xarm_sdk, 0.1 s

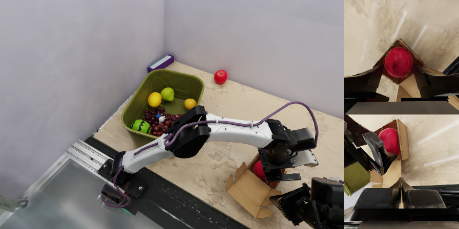R 177 -197 104, 55 23 -80, -38 -78 -49, 1. L 290 -162 66, 20 -38 -90, -88 -47 0, 85. Camera -133 13 741, 55 31 -78, 50 -87 1
right.set_servo_cartesian([177.2, -197.0, 103.7, -148.6, -20.4, -38.1])
right.set_gripper_position(13)
left.set_servo_cartesian([289.9, -161.9, 65.8, -179.8, -25.3, -61.8])
left.set_gripper_position(840)

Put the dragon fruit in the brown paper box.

right.set_servo_cartesian([177.4, -196.9, 103.8, -148.6, -20.4, -38.0])
right.set_gripper_position(0)
left.set_servo_cartesian([290.1, -161.9, 67.2, -180.0, -25.2, -61.9])
left.set_gripper_position(850)
